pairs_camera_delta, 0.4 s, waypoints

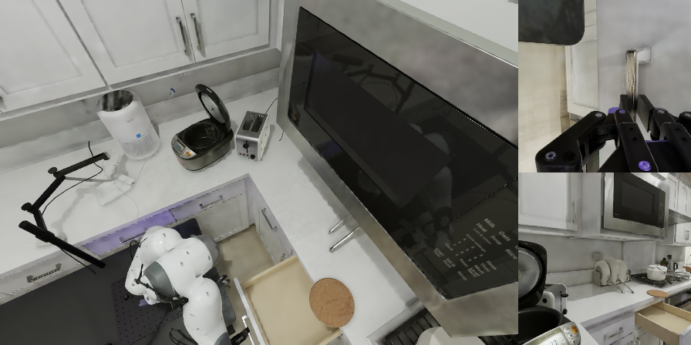R -60 710 1072, 55 -2 84, 61 -67 -42, 13. Camera 1136, -1 -59 -81

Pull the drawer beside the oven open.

position x=-13 y=+18 z=+0 rotation rx=-1.4 ry=-1.4 rz=+0.5 grip=+23
